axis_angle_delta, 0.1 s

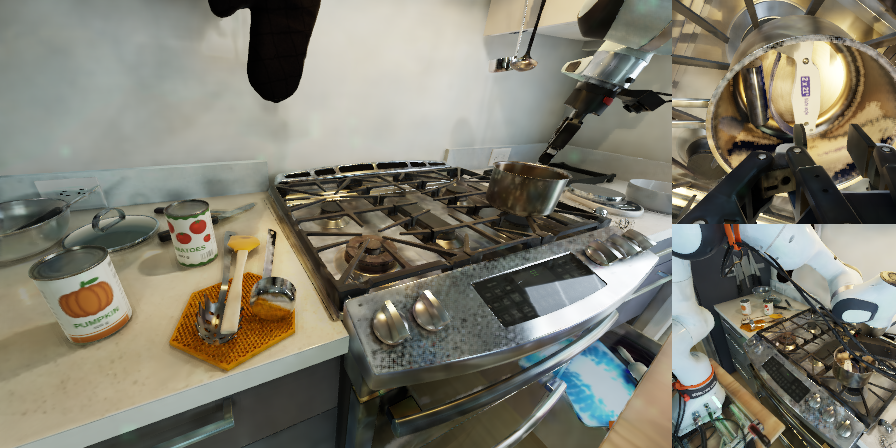R 472 -383 184, 22 15 -96, -40 91 5, 36. Camera 168 401 324, 76 -47 -46, -51 -86 4

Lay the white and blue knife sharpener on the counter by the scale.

position: 0.9 -0.1 -3.5; rotation: 1.00 0.08 -0.03 0.2; gripper: 3.6
